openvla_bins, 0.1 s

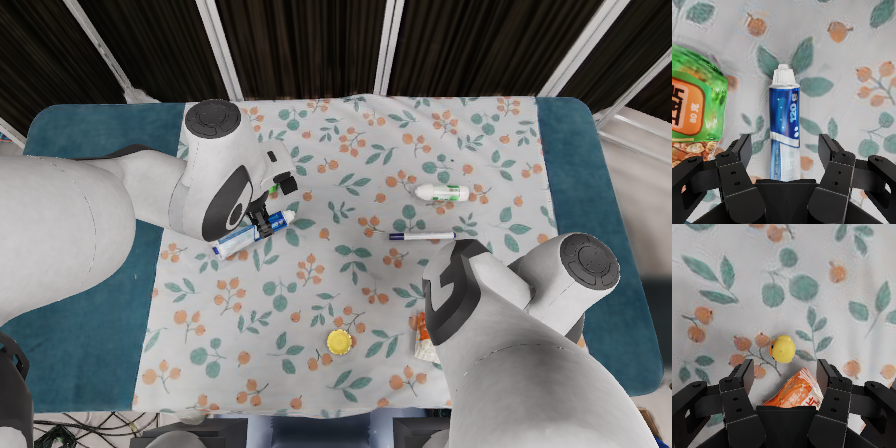R 283 155 766, 0 35 94, 42 85 -32, 56. L -154 -16 824, 0 36 93, 45 83 -32, 60. Camera 853, 0 -35 -94

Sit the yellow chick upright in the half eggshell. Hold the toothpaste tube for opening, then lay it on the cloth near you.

128 128 128 128 128 128 169 128 128 128 128 128 128 180
